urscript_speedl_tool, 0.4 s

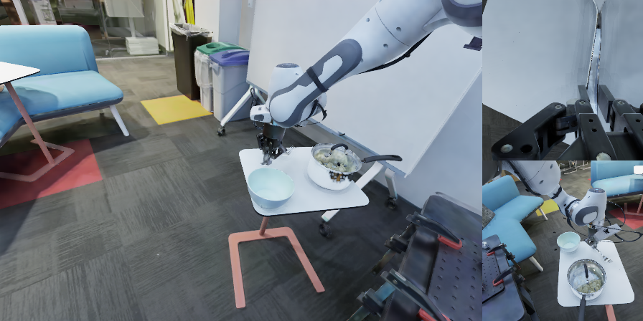R 152 518 707, 1 100 1, 64 0 -77, 13. Camera 561, 6 60 80, 99 -10 0

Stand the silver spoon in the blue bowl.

speedl(in_tool([0.000, 0.001, 0.002, 0.00, 0.00, 0.00]), a=5)
rq_move(255)
